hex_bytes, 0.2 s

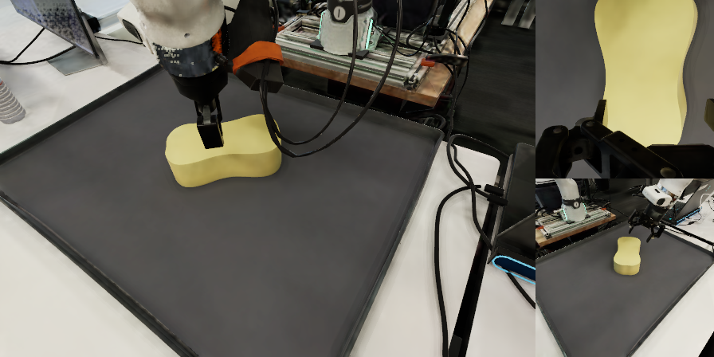R -108 311 434, -5 91 41, 12 42 -90, 89. Camera 452, -4 73 68, 100 6 0

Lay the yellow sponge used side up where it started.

7FF8007FB80080080000A
